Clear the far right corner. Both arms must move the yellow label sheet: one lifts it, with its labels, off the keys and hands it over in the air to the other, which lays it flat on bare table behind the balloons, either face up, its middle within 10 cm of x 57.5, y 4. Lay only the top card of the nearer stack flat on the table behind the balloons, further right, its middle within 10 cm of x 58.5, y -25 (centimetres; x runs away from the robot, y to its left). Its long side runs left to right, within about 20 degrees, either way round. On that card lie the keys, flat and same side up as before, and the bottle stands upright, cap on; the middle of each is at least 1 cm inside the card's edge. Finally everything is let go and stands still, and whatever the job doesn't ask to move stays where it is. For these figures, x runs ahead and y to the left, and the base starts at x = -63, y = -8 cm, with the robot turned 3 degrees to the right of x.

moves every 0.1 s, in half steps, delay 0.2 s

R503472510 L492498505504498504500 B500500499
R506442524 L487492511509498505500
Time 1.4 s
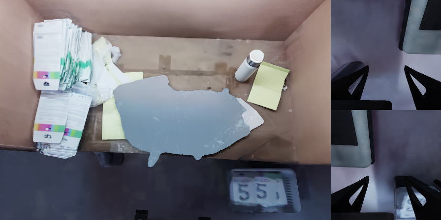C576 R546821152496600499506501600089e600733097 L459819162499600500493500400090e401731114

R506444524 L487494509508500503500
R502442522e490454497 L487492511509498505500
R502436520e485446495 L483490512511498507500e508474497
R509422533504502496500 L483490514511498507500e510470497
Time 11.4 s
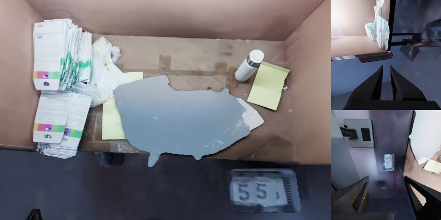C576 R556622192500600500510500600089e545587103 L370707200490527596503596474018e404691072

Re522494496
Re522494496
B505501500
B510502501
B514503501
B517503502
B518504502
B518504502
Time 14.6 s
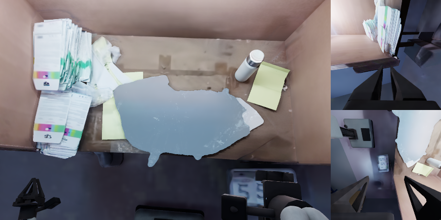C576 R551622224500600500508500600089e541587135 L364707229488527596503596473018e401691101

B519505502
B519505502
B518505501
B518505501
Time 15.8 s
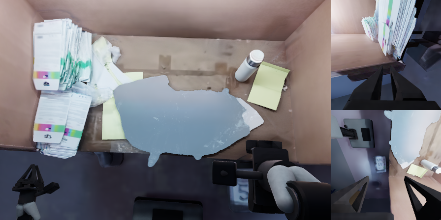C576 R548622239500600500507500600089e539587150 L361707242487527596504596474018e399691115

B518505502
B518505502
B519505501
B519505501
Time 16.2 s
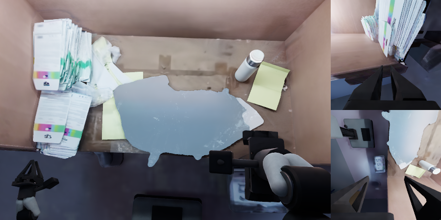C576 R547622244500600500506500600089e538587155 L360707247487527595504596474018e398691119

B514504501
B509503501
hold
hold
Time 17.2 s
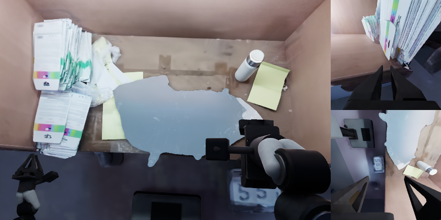C576 R545622250500600500506500600089e537587160 L359709253488524596504597476018e397691126

L489498545510502503500
L493490545
L493488545
L491488543
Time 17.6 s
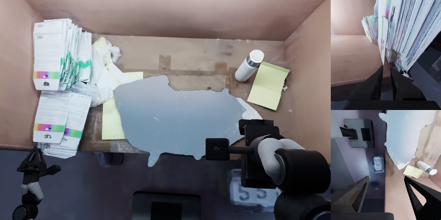C576 R545622250500600500506500600089e537587160 L357714261492519598503598481018e394688136

L490494527
L491492523e506504526
L491496521e508506526
L495500518
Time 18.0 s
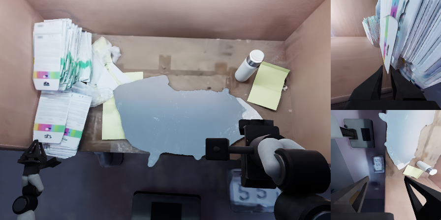C576 R545622250500600500506500600089e537587160 L357713268492518598501598482018e393686144

L501504510500500498482
L498502502500500498482
L500504500500500500495
L500506500
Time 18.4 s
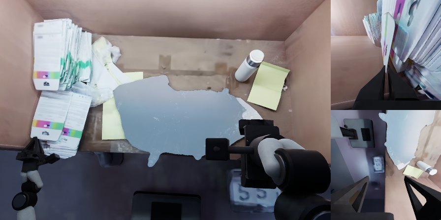C576 R545622250500600500506500600089e537587160 L356711271491517598501599483004e393687147

L500506498
L500508498
L500498498502500500500
L500490496506500500500
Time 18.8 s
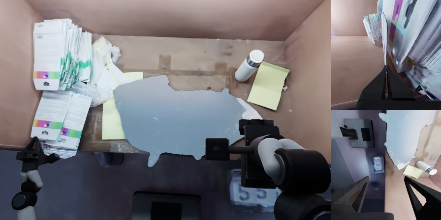C576 R545622250500600500506500600089e537587160 L356711271491517598501599483002e393686148

L500482496510500499500
L500478498512500501500
L498482498508500502500
L498488498e508510500
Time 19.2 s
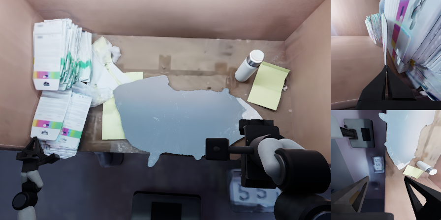C576 R545622250500600500506500600089e537587160 L356710271491513599501599487001e394687147

L498490498e508510500
hold
hold
hold
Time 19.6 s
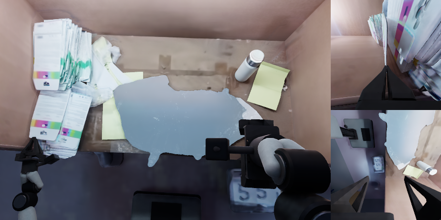C576 R545622250500600500506500600089e538587160 L356709271491510599501599490001e395689147

hold
R506510496506492496500 L500492496
R510522493512484491500 L500488492
R515534489515476487500 L503490482
R523532489519474487500e545486447 L504494472
R525536484519472485500e553490445 L506496460
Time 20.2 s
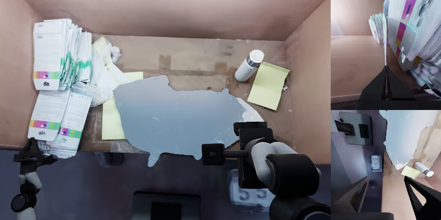C576 R545626249503600504497496600089e539586156 L355707270491510599500600490001e395689145

R525534486521472487500 L509500453e515522451
R523534487521470487500 L517494457496500498500e517522449
R521534487519470485500 L524490463494500496500
R519536487519472485500e547506455 L534476472492500496500
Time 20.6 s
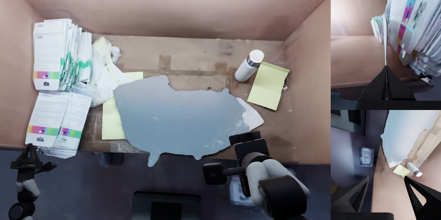C576 R549634247511597519476484596089e547584147 L356704263491510599500599490001e396692138

R519538487519472485500e556510457 L539466478490502499500
R521536487521472489500 L547464485490506499500
R517524489512484493500 L527484490494504498500
R504506494502494498500 L508500496
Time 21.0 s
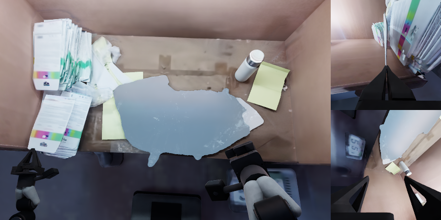C576 R553642245517592536454475585089e553585139 L365698258494516599499599484001e399694130

R496488502 L494504496
R498490502 L496504498
R500494502 L498504498
R500494502 L498504498
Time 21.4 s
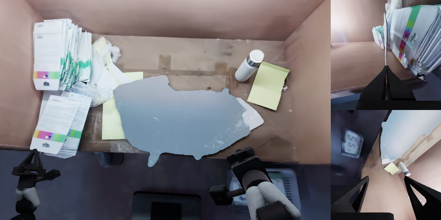C576 R554646244516591538450474583089e555586136 L368696257496517598499598483001e399694128

R500494502 L496502498
R500494500
hold
hold
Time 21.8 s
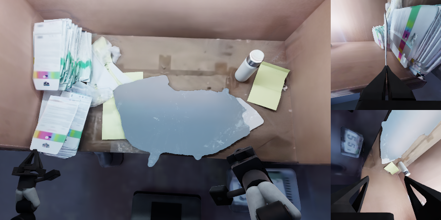C576 R554645244517591539450474583089e555586136 L368696257496517598500598483001e399694128

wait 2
R504514506506492496500 L516492499498504500500
R509528511511484491500 L530484500494510500500
R513548511513476489500 L550474501492516500500
R517558511515474487500e538516502 L560464502492518502500
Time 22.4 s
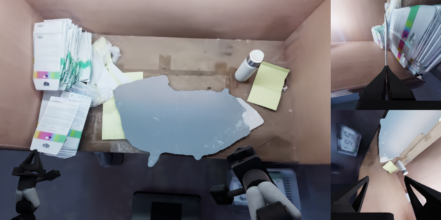C576 R555645246517588544446472579089e556586136 L368697257496519598501598481001e399694128

R517558513515472487500e546522503 L572464504490522503500
R519566515515474489500 L572464504490524503500
R521562515517474489500 L572466502490524503500
R517562513515472487500e537524514 L572466502492524502500e497496510
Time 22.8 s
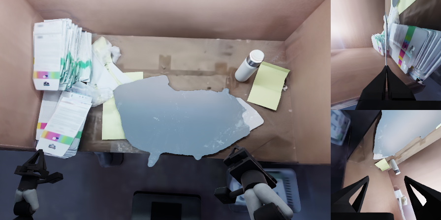C576 R558654249516580558428469563089e561589136 L378691257507525597499597475001e398693127

R518560501515474487500e546528503 L570468500494524504500e497496512
R518556493515474489500 L568466500498526502500
R517550477515472487500 L566466500500526502500
R516542471517472487500e538528474 L564470498502526504500
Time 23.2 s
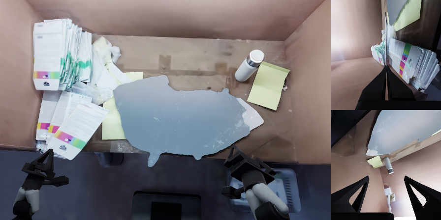C576 R561664252511570571414471543089e568593138 L391687257521531593495595469001e397691128

R514542463517472487500e544534465 L564470498502526504500
R520542463517476491500 L562470498502526502500
R516542463515474489500 L554474499502524502500
R514542463515472487500 L544480499500520504500
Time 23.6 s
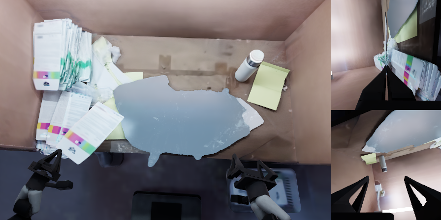C576 R565671247503559581405478520089e574598133 L402682256536531588490595471001e396690130

R512540463517472489500 L528490498500512504500
R516544461515476491500 L514494499
R508534473508486496500 L508496500
R507528478506488496500 L508496500
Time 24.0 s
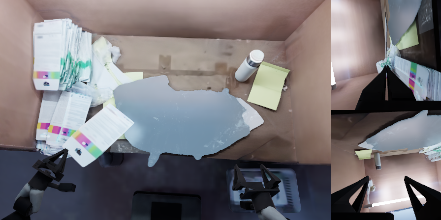C576 R568677241492547588401487498089e579603129 L408679256544531584487595472001e394688132

R503522480510484493500e517522491 L508496500
R509526477508486496500e519524489 L508498500
R509522479506490498500 L506498500
R505514488 L504496500
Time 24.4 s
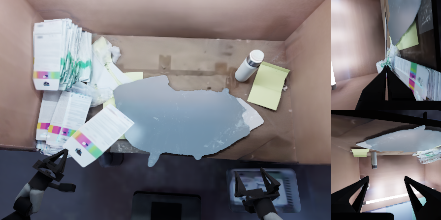C576 R569682237485543589401494486089e582608128 L409679256544531584486595472001e394688132

R506508492502496500500 L502496500
R505510490504494498500
R505514488504494498500e513516489
R507516486502494498500e515520487
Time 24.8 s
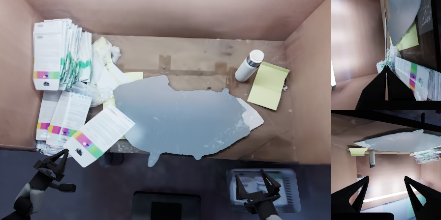C576 R570683236481539590402496481089e584610127 L409679256545531584486595473001e394688132

R507518484500496500500
R501522482500496500500
R498510492
R498506494
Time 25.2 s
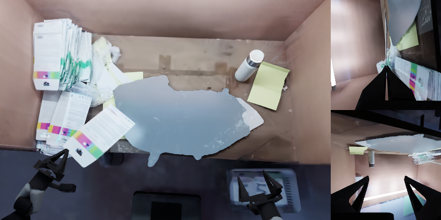C576 R572685234478538590403500477089e586612126 L409679256545531584486595473001e394688132

R500506494e506506494
R500506494e506506494
R498508492
R496506494
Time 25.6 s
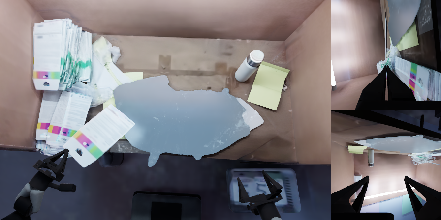C576 R572686234478537590403501476089e586613126 L409679256545531584486595473001e394688132

R494496500
R496496502
hold
hold
